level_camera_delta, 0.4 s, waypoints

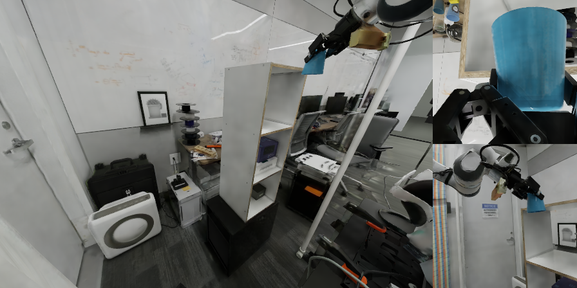R 393 -99 649, -19 60 77, -96 3 -26, 66. Camera 218, 1 40 92, 100 -3 0

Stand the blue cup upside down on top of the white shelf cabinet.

R462421543497499503460
